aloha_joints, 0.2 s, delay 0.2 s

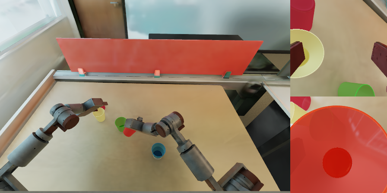R joints 122 -100 -124 -78 16 68 47, 479 75 129, 48 47 -74, -1 -84 -55, 74. L joints -101 -75 125 -106 -9 61 -60, 614 283 144, 64 -32 -70, 15 -84 52, 79. Torso joints 101. Base. Camera 61 2 831, 68 0 -73, 0 -100 0
[-1.763, -1.307, 2.181, -1.843, -0.163, 1.065, -1.050, 0.93, 2.135, -1.749, -2.161, -1.361, 0.273, 1.181, 0.818, 0.89, 0.101, 0.000, 0.000, 0.000]

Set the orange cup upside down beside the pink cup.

[-1.624, -1.373, 2.055, -1.957, -0.387, 0.949, -1.176, 0.93, 2.118, -1.750, -1.972, -1.303, 0.455, 1.134, 1.039, 0.39, 0.101, 0.000, 0.000, 0.000]
